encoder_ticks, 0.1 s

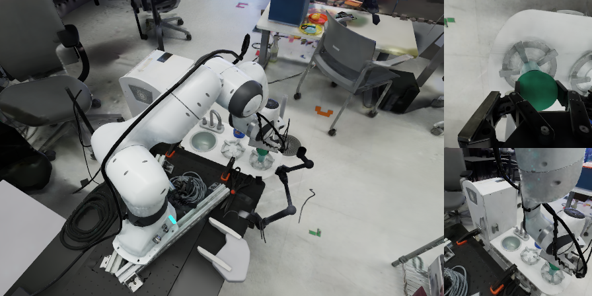R joints -21 63 4 -98 -7 166 -22, 608 -169 114, 10 1 -100, -18 98 0, 55. Camera -208 -369 1154, 55 29 -78, 47 -88 0
1809,2766,2091,930,1964,3942,1795,55

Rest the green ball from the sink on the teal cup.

1796,2775,2104,942,1959,3938,1774,15
